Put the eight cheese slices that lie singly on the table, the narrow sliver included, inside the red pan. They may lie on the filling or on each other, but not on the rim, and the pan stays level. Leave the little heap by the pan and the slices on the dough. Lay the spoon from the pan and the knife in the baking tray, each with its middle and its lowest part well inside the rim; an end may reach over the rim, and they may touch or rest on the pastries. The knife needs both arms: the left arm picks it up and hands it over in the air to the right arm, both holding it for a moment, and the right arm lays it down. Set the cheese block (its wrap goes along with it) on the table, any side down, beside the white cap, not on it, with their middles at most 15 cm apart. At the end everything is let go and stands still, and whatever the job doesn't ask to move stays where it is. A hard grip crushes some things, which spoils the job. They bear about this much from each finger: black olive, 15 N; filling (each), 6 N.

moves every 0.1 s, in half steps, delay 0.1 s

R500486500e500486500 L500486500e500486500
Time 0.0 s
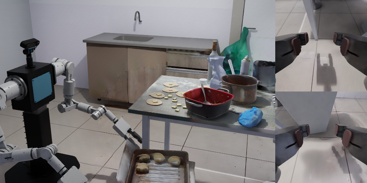C521 R443818606570566474464501407101e287762656 L505837820571567479468505405102e351765876 E500523

R496478499e498472501 L504466499e501472497
R496468499e498464501 L504458499e501464497
R496466499e498464501 L502460499e500464500
R496466499e498464501 L501460497e502464499
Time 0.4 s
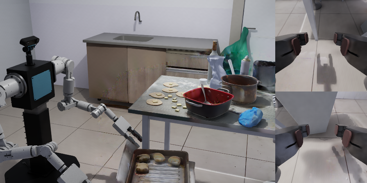C521 R443813606570566474464501407101e287758656 L505832820571568479468505405102e351760876 E500523

R497468499e500464500 L504460499e501464497
R497468499e500464500 L504460499e501464497
R496466499e498464501 L502460499e499464498
R496466501e498464501 L502460499e500464500
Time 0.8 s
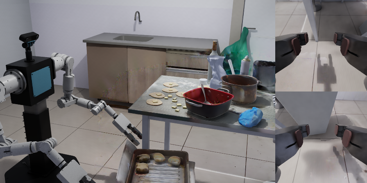C521 R443806606570566474464501407101e287751656 L505825820571568479468505405102e351753876 E500523

R498466501e500464500 L501460497e500464500
R497466499e500464500 L502460499e500464500
R497466499e500464500 L502460499e499464498
R497466499e497464499 L502460499e499464498
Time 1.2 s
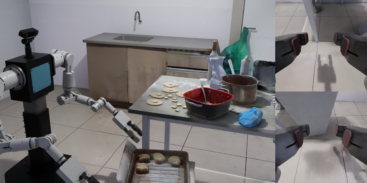C521 R443799606570566474464501407101e287744656 L505818820571567479468505405102e351746876 E500523

R496468501e498464501 L504460499e502464499
R496468499e498464501 L504460499e502464499
R497466499e500464500 L502460499e499464498
R497466499e500464500 L502460499e499464498
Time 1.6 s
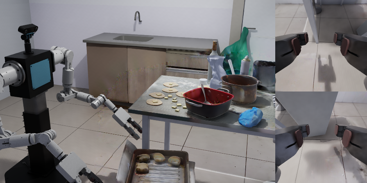C521 R443792606570566474464501407101e287737656 L505811820571567479468505405102e351740876 E500523

R498466501e498464501 L502460499e500464500
R496466501e498464501 L502460499e502464499
R496466499e498464501 L502460499e501464497
R497468499e500464500 L504460499e501464497
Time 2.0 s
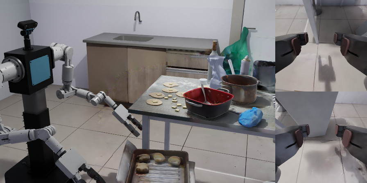C521 R443785606570566474464501407101e287730656 L505804820571567479468505405102e351733876 E500523

R497468499e500462500 L503460497e502462499
R496466499e498462501 L502460499e500462500
R496466499e498464501 L502460499e499464498
R498468501e500464500 L502462499e499464498
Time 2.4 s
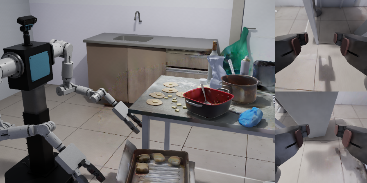C521 R443778606570566474464501407101e287723656 L505797820571567479468505405102e351725876 E500523

R498466501e499464498 L501460497e500464500
R497466499e499464498 L504460499e502464499
R497466499e498464501 L504460499e501464497
R496466499e498464501 L502460499e499464498
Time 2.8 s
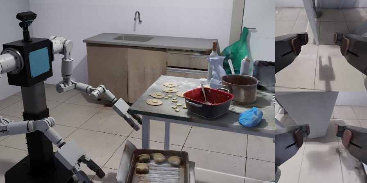C521 R443771606570566474465501406101e287716656 L505790820571567479468505405102e351718876 E500523

R496466501e498464501 L502460499e500464500
R497466499e500464500 L502460499e500464500
R497468499e500464500 L502460499e499464498
R498466501e498464501 L502460499e499464498
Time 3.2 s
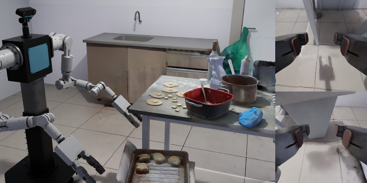C521 R443765606570566474465501406101e287710656 L505784820571567479468505405102e351712876 E500523

R496466501e498464501 L502460499e502464499
R496466499e498464501 L504460499e502464499
R497468499e498464501 L504460499e501464497
R497468499e500464500 L502460499e499464498
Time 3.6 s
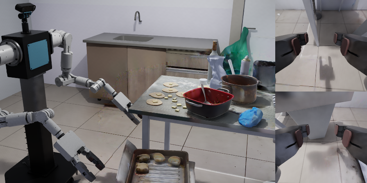C521 R443757606570566474465501406101e287702656 L505776820571567479468505405102e351704876 E500523

R496466501e498464501 L502460499e500464500
R496466501e498464501 L502462499e500464500
R497466499e500464500 L502460499e499464498
R497466499e500464500 L502460499e499464498
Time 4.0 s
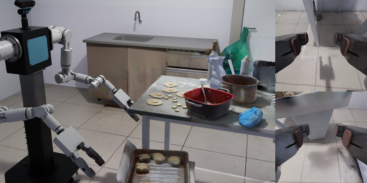C521 R443750606570566474465501406101e287695656 L505769820571567479468505405102e351697876 E500523

R497466499e498464501 L501460497e502464499
R497466499e498464501 L502460499e502464499
R496466499e498464501 L504460499e501464497
R496468499e498464501 L502460499e501464497
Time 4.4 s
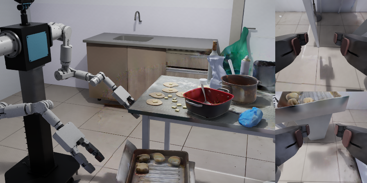C521 R443744606570566474465501406101e287689656 L505763820571567479468505405102e351691876 E500523

R498468501e500464500 L502460499e500464500
R498470501e500466500 L502464499e502466499
R497482499e498480501 L502478499e501480497
R496496499e498492501 L504488499e501492497
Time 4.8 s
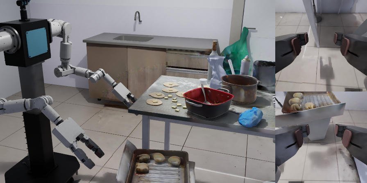C521 R443737606570566474465501407101e287682656 L505755820571567479468505405102e351684876 E500523

Re497498499 L504494499e502498499
R496502499e497498499 L502496499e500498500
Re500498500 L502496499e499498498
L502496499
L502496499
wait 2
E600673
E600673
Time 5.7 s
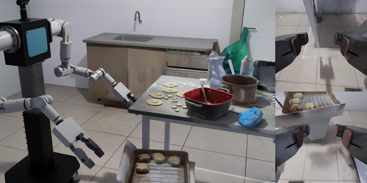C521 R442737606570566474464501407101e287681656 L505755820571567479468505405102e351684876 E503527

E559632
E514562
E501514
hold
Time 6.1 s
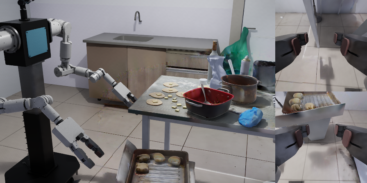C521 R442737606570566474464501407101e287681656 L505755820571567479468505405102e351684877 E520557

hold
R498484506506506500500 L504484500502502504500
R494470514512512502500 L508470502504504508500
R492434532528526502500e548488492 L518430504510510516500
R488404546540538504500e582480500 L520404508514514522500
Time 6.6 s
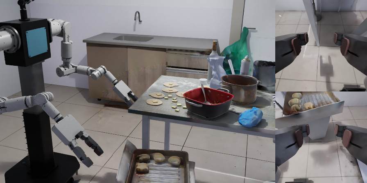C521 R440734609566570474457508410101e292680658 L504752821566572480466505406102e359682879 E520557

R490382560542542504500 L522366512516516522500
R490376576548546502500 L510360520516516526500
R487370594552548502500 L498344526516516524500
R485366606554550504500 L482340534516514524500
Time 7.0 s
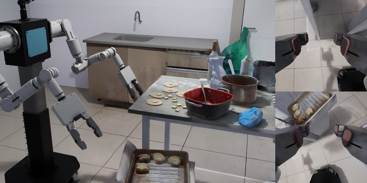C521 R435712622555581479429531437101e314673663 L505728825547586483454507411102e390670882 E520557

R481360622552550504500e630412533 L464330540514514524500e628396471
R473356630552548502500e614406528 L452322548514516524500e616386464
R472376608540538502500 L442322548514514520500
R476396594534530502500 L436328550512512520500
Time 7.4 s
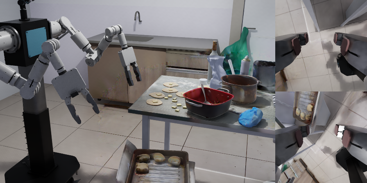C521 R428685646545589493412544482101e339657671 L494695834528595489443507418102e416648877 E520557

R478430566522520500500e540452512 L430336550510512518500
R484456542514512500500e518476490 L428342550510510516500
R488482514506506500500 L440370540508508512500
R500492502 L452394532506506510500
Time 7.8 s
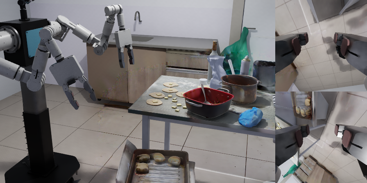C521 R423672659544590501410544502101e347648674 L478662845513599496436505424102e430625872 E520557

Re496502470 L466430522504504508500
Re496504460 L482456512502502504500
R498500494 L492480504e504478514
L498494500e502490516
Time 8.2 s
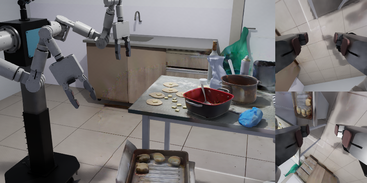C521 R423671658545590500410545502101e347648670 L471650849508600498434504425102e433613869 E520557

hold
hold
hold
hold
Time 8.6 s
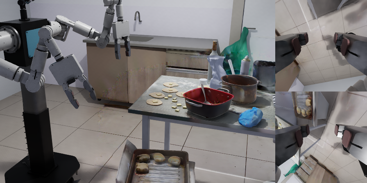C521 R423671659545590501410545502101e347648670 L471649849508600498433503425102e433612870 E520557

hold
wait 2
B504498499
B509497499
B514495498
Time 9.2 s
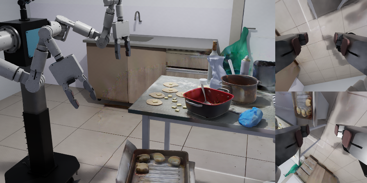C521 R424671658545590501410544502101e347648670 L471649849508600498433503425102e434612870 E520557

B517494498
B518493498
B518492498
B518492498
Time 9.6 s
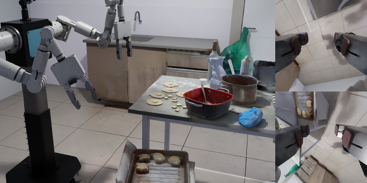C521 R427671656545590500410544502101e350648667 L475649846508600498433503426102e437612867 E520557

B518492498
B519492498
B519493498
B519493498
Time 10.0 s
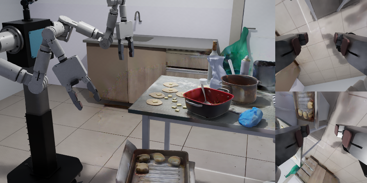C521 R430671652545590500410544503101e353648664 L479649842508600498433503426102e441612864 E520557

B519493498
B518492498
B518492498
B518492498
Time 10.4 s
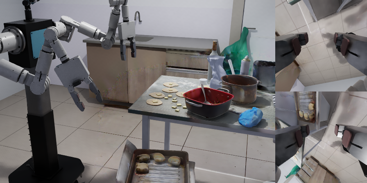C521 R434671649545590500410544503101e357648660 L483649838508600498433503426102e446612860 E520557

B518493498
B518493498
B518493498
B518492498
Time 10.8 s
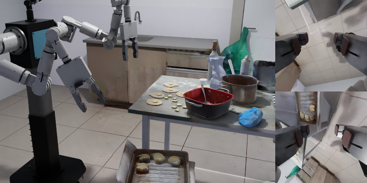C521 R437671645545590500411544503101e361648657 L487649835508600498433503426102e450612856 E520557

B519492498
B519492497
B519492497
B519493498
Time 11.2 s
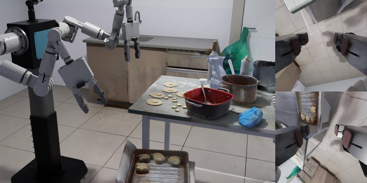C521 R440671641545590500411544504101e364648654 L491649831508600498432503426102e454612853 E520557

B518493498
B518493498
B518492498
B518492498
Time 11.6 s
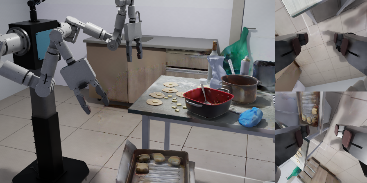C521 R444671638545590500411544504101e368648650 L495649827508600498432503427102e458612849 E520557

B519492498
B519492498
B519493498
B518493498
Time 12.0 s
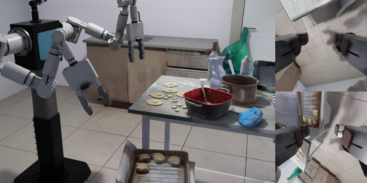C521 R447671634545590500411544504101e371648647 L499649823508600498432503427102e462612845 E520557

B518493498
B518493498
B518492497
B519492497
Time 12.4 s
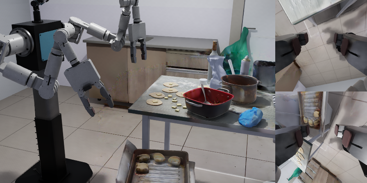C521 R451671630545590499411544505101e374648643 L503649819508600498432503427102e466612842 E520557

B519492498
B519492498
B518493498
B518493498
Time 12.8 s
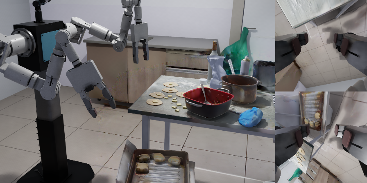C521 R454671626545590499411544505101e378648640 L507649815508600498431503427102e470612838 E520557

B518493498
B518492498
B518492498
B519492497
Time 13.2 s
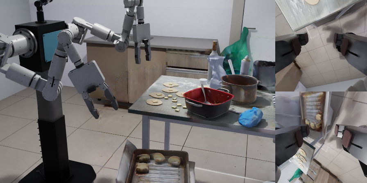C521 R457671623545590499411544505101e381648637 L511649811508600498431503428102e474612834 E520557

B519493498
B519493498
B519493498
B518492498
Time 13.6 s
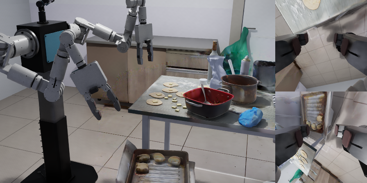C521 R461671619545590499411544506101e385648633 L516649807508600498431503428102e479612830 E520557

B518492498
B518492498
B518492497
B518493498
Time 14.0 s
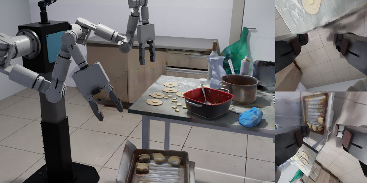C521 R464671615545590499411544506101e388648630 L519649803507600498431503428102e483612826 E520557

B518493498
B519493498
B519493498
B519492498
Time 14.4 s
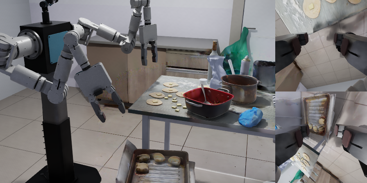C521 R467671612545590499411544506101e391648626 L523649800507600498430503428102e487612823 E520557

B519492498
B518492498
B518492497
B518493498
